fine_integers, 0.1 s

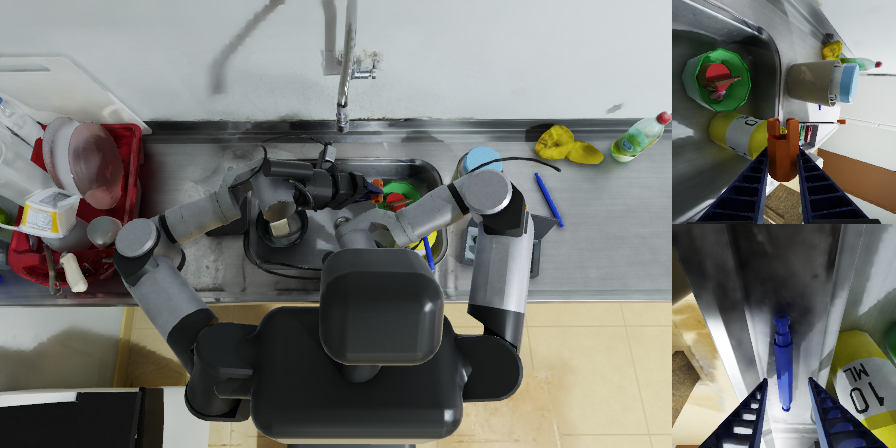R 215 -106 132, 0 -25 -97, 100 -1 0, 41. L 393 -66 264, 23 -80 -56, 8 -55 83, 28. Camera -18 29 1218, 33 0 -94, -1 -100 0
21536,-10636,13158,20941,20724,-2659,4078,39288,-6643,26431,21555,2221,2092,2781

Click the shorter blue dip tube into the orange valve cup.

21523,-10639,13160,20934,20714,-2660,3702,39301,-6621,26435,21552,2220,2100,0
